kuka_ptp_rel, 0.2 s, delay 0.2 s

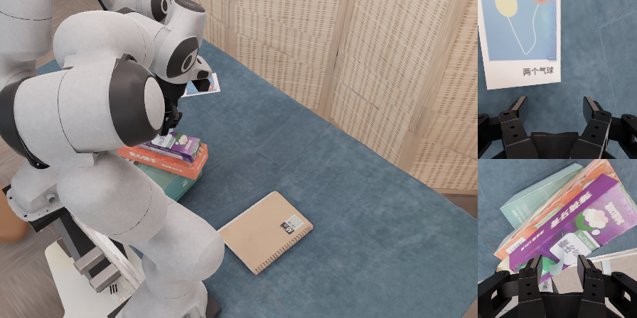R joints 10 -21 34 -147 31 115 -4, 225 54 231, -31 9 -95, -30 -96 0, 40. L joints 9 24 7 -127 -25 129 23, 458 325 49, -23 -36 -91, -49 -76 42, 62. Camera -227 -674 1131, 44 44 -78, 71 -70 1

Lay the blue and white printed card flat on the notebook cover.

R: PTP_REL {A1 -2.73, A2 5.82, A3 1.78, A4 5.42, A5 -2.27, A6 3.88, A7 2.10}
R: GRIP(62.5)
L: GRIP(61.6)
